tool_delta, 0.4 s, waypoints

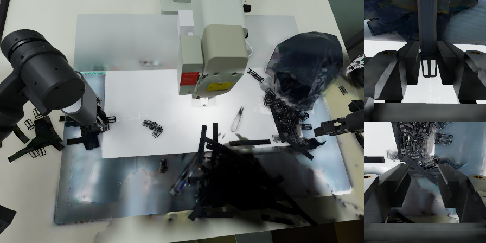R 462 511 135, -1 100 3, 100 1 6, 33. L -194 600 180, 1 100 0, -12 0 99, 18. Camera 640, 9 95 29, 100 -9 0

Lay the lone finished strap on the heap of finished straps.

R501500498500500500502 L538492509500500500497
